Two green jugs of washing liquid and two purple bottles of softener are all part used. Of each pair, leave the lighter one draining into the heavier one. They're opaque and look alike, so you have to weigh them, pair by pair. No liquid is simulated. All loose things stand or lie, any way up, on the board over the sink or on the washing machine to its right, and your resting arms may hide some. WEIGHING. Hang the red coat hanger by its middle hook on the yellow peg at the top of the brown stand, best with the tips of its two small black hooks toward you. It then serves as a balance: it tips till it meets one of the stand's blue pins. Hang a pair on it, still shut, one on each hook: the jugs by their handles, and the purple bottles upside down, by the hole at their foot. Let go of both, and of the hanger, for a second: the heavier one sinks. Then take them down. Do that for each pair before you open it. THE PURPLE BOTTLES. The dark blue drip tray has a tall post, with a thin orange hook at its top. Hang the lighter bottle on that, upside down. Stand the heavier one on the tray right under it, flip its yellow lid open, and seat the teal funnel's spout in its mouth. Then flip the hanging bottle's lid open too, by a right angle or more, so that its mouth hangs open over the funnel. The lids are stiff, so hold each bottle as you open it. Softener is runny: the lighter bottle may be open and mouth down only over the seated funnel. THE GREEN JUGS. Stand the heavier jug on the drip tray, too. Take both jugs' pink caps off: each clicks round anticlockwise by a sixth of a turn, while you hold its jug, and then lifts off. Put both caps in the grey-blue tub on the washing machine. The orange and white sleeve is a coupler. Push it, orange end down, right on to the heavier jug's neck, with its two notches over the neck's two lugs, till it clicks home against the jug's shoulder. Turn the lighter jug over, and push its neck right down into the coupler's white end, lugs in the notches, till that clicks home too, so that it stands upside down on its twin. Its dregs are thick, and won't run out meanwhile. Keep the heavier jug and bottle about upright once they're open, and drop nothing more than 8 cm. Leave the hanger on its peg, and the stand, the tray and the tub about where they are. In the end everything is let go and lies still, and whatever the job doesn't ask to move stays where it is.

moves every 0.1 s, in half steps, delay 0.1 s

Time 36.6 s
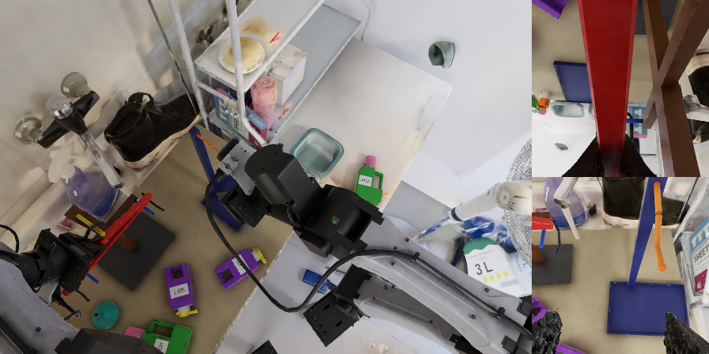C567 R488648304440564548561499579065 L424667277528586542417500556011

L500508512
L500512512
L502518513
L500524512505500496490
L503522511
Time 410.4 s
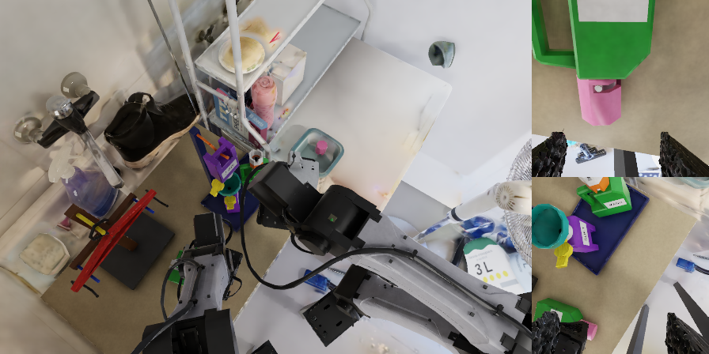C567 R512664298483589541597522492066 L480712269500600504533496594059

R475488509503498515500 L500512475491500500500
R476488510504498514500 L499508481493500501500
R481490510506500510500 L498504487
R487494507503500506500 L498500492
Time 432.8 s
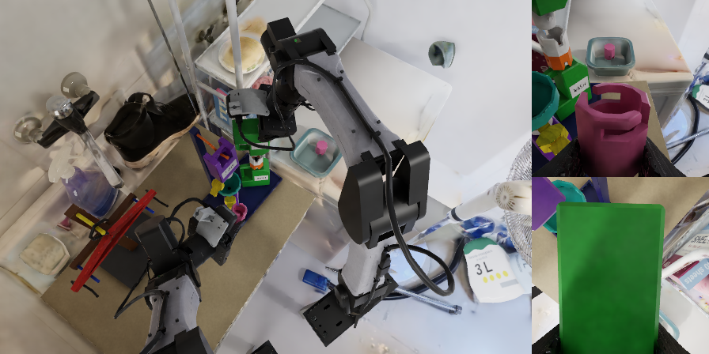C567 R502662338467594500490496599040 L489682297561541568575498434032

hold
hold
R503504499
hold
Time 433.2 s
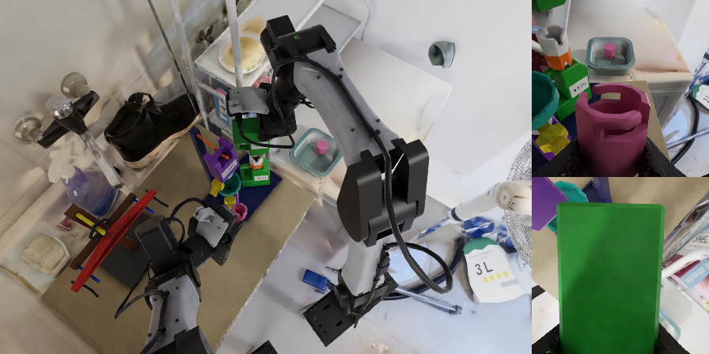C567 R502662338468595498490498599040 L489682297561541568575498434032

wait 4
R499506502
R499512502
R499512502
R501512503
R501512503
R499512502
R499512502
R499512502
R499510502
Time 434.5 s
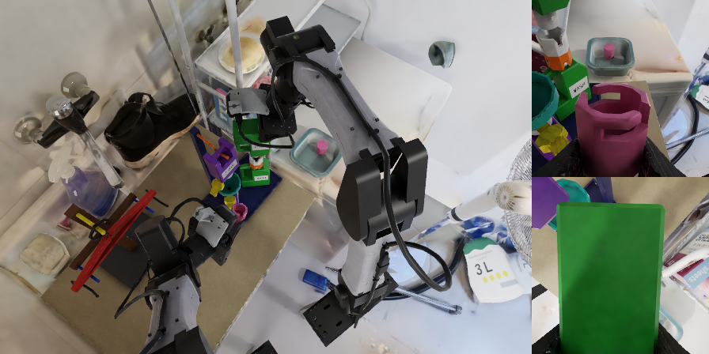C567 R502662337468595498490499599040 L489682297561541568575498434032

R498508504
R498502504
hold
hold
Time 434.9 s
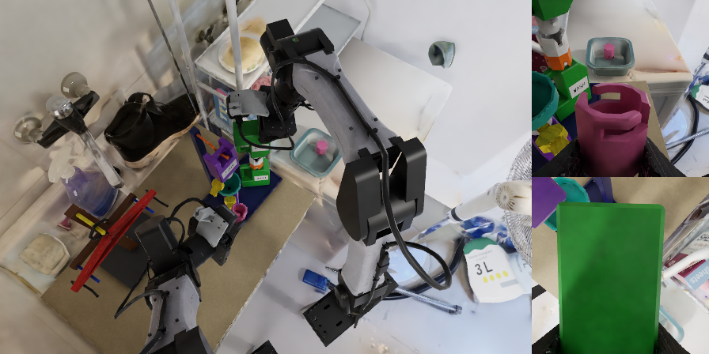C567 R502663338468595498490499599040 L489682297561541568575498434032

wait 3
R501500498
R502502496
R502500496
hold
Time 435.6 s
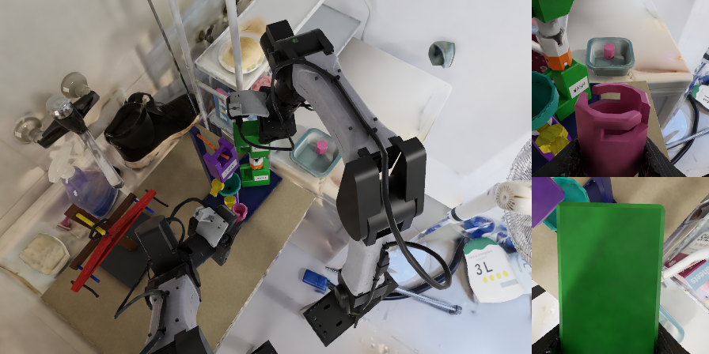C567 R502665337468595497490499599040 L489682297561541568575498434032

R500494500
R500494500
R500494500
R500492500
R500492500
R500492500
R500492500
R500494500
R500494500
R500494500
R500494500
R500494500
R500494500
hold
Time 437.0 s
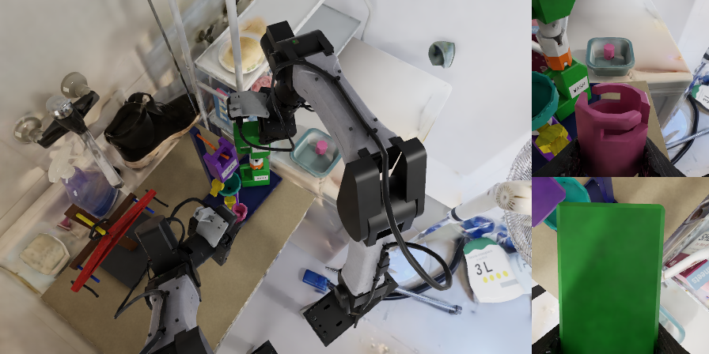C567 R502664337468595498490499599040 L489682297561541568575498434032

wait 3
R498502504501500503490
R497504505
R497508505
R497512505
R497518501
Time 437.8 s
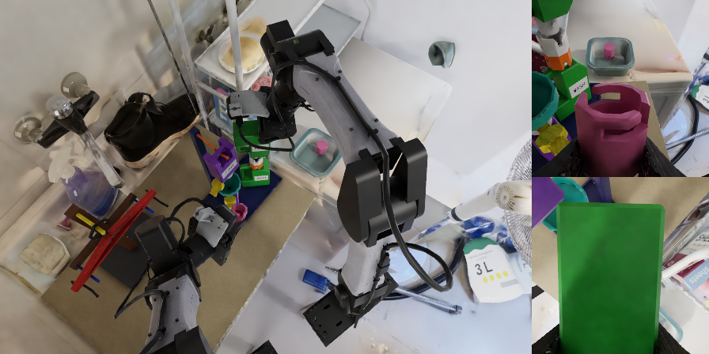C567 R502664338468595499490498599040 L489682297561541568575498434032

R500524496
R500520496
R498512499
R497504501
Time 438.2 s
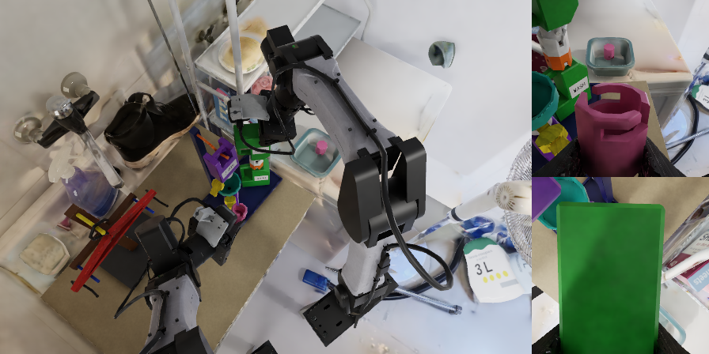C567 R502666338468595499490498599040 L489682297561541568575498434032

R498506499
R499506497
R499506497
R498504499
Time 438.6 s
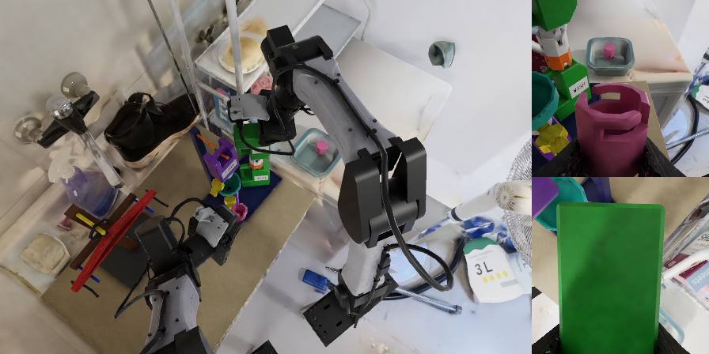C567 R502666338468595499490498599040 L489682297561541568575498434032

R498504499
R498504499
R498504499
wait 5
R503512499496500498490
R505520498496500495490
R505520498
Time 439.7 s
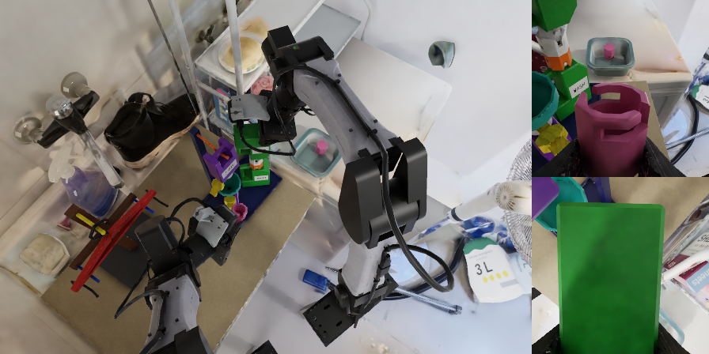C567 R502667338467594499490498599040 L489682297561541568575498434032

R506524497497500494490
R509526496495500493490
R509526496495500493490
R510526494493500492490
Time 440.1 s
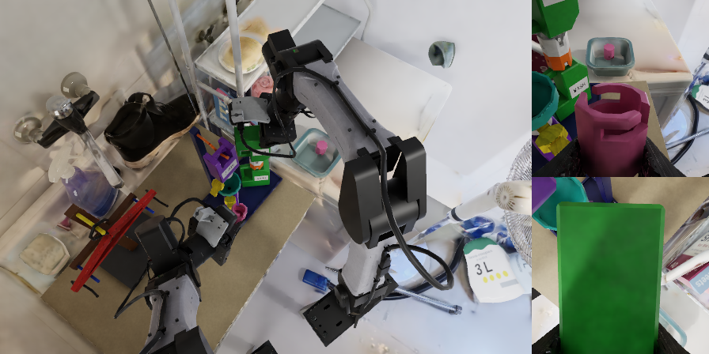C567 R502669337467594498489498599040 L489682297561541568575498434032

R513528493492502489490
R513532493492502489490
R513530493492502489490
R513526493492502489490
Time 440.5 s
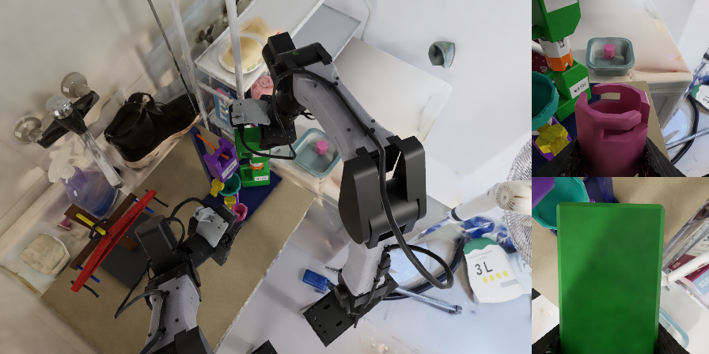C567 R502670337467594498489498599040 L489682297561541568575498434032

R514526492492502489490
R514526492492502489490
R514526492492502489490
R514526492492502489490
R514526492491502488490
R514526492491502488490
R514526492491502488490
R514526492491502488490
R508518493492502493490
R504510497495500497490
R501502498496500498490
R499496502500500500490
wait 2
R500496500498500499540
R500496500498500499540
R500496500498500499539
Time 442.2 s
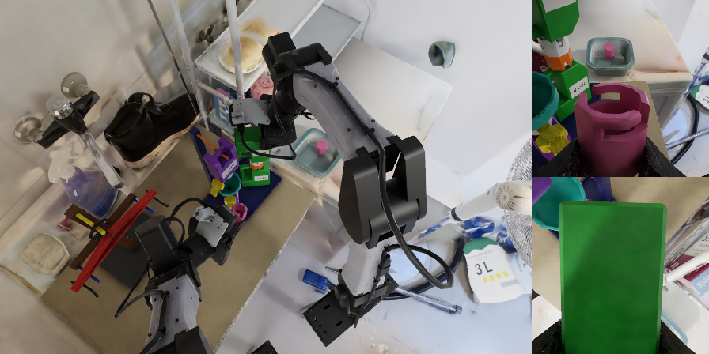C567 R502670338467594499489498599077 L489682297561541568575498434032

R500496500498500499507
hold
hold
hold
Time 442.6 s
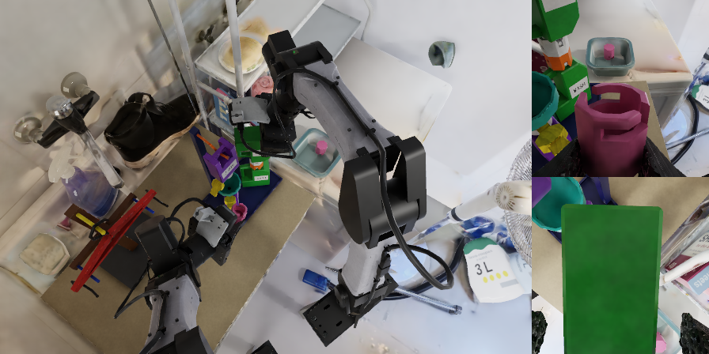C567 R502669338467594499489497599083 L489682297561541568575498434032

R501506498
R506508485492500498500
R512508470487498495500
R517478482493498496500
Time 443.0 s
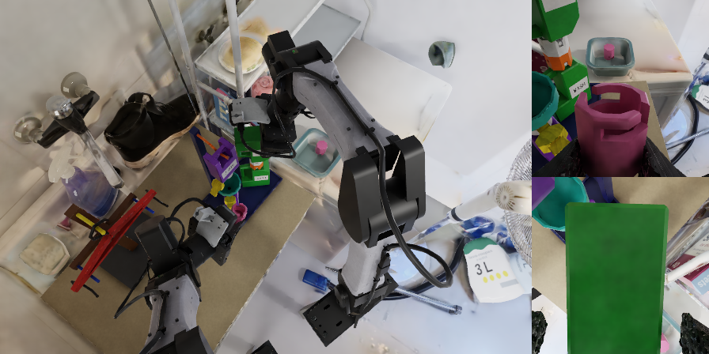C567 R503669337468595496489500599083 L489682297561541568575498434032

R523448496498500499500
R520444509
R533442518511508501500 L494506503493494501490
R545450518513512501500 L486514504486488501490
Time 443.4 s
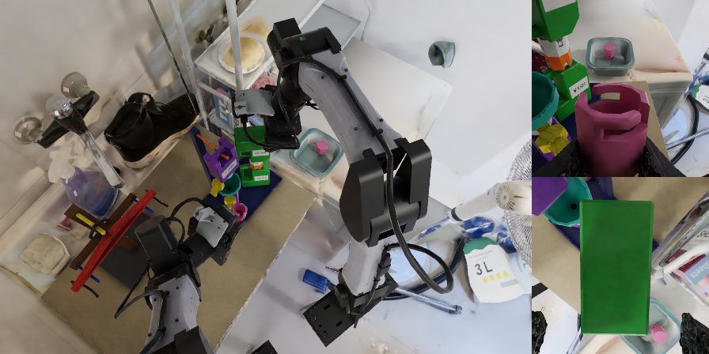C567 R505661338467594499491498600083 L489682297561541568575498434032

R547450519516512500500 L483516506484484500490
R561448522523516499500 L504514518480486507490
R576448519526520498500 L527512529477488513490
R591452518529524498500 L544506540477490517490
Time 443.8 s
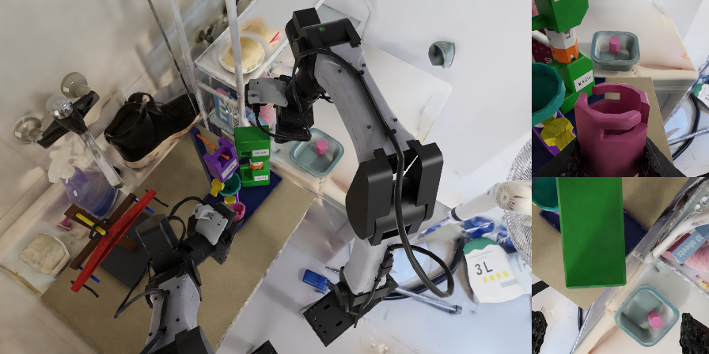C567 R513657342467594505499494600083 L490684299558546567577496436032

R592468519526524494500 L551502544476486519490
R589482521524524493500 L549500548476482523490
R584490526524522493500 L550498550477480526490
R563490523522516494500 L528500536484480521490
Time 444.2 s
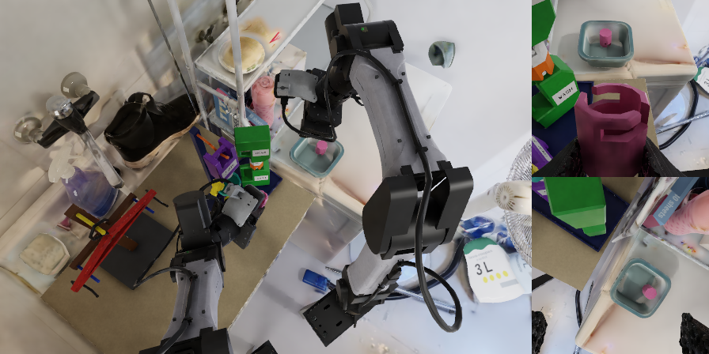C567 R527655343469594514513490599083 L503683306554558562576498436032

R558482523524516493500 L526510535482480520490
R559478521527516492500 L532522534477480521490
R571478521527518492500 L548522545473482524490
R562478520524516493500 L536518534480486519490
